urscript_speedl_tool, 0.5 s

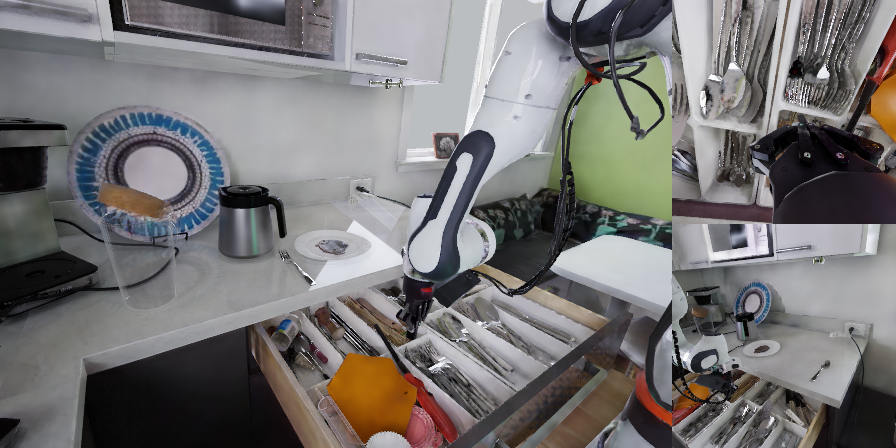R 203 496 652, -1 100 0, -71 -1 -70, 0. Camera 382, 1 32 95, 100 -4 0

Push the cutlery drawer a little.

speedl(in_tool([0.000, 0.001, -0.001, 0.00, 0.00, 0.00]), a=5)
rq_move(255)
